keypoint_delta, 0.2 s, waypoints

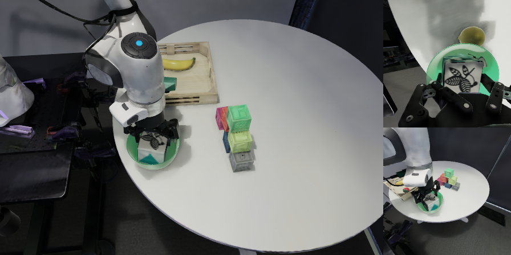R -104 708 470, -1 100 1, 99 1 -11, 88. Camera 783, 1 80 59, 100 -1 0

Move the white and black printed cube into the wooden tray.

R499502500506501499497499500
